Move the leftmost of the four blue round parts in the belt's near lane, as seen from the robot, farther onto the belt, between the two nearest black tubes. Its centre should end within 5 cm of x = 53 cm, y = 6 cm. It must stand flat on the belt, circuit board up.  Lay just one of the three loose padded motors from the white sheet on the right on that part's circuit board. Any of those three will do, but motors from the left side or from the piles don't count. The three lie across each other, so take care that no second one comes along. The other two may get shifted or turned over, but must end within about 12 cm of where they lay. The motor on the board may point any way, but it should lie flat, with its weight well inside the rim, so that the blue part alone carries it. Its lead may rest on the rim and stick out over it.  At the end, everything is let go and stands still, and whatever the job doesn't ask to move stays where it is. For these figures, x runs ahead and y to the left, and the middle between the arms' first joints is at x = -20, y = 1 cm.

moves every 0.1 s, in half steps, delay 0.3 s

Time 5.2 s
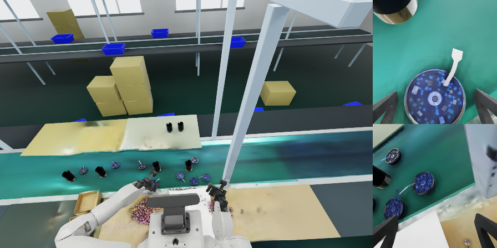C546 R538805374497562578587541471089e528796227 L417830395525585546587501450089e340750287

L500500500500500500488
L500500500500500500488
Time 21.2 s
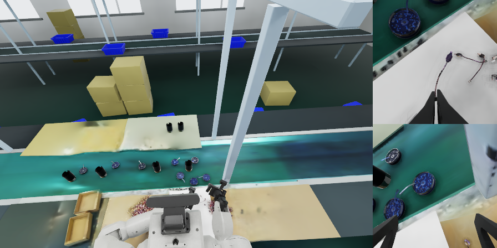C546 R538805374497562578587541471089e528796227 L494814360533578553584501445003e376783290

L463502566497492500497
L465502567498492501497e487474539
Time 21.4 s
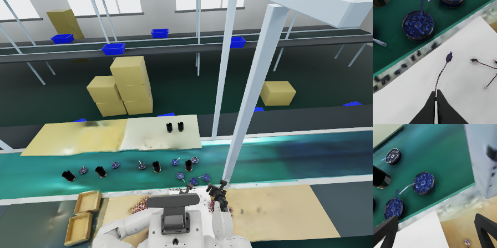C546 R538805374497562578587541471089e528796227 L489814366532578554585501448003e374782292

L466502566498492501497e487470541
L464498573498492501497
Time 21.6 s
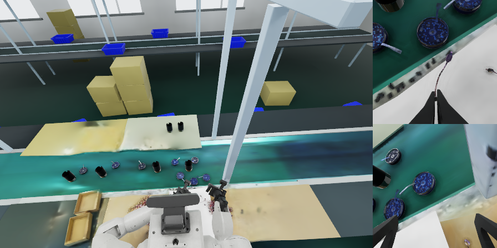C546 R538805374497562578587541471089e528796227 L486814372530578555587501450003e373780294

L464496573498492501497
L463500569498492501497
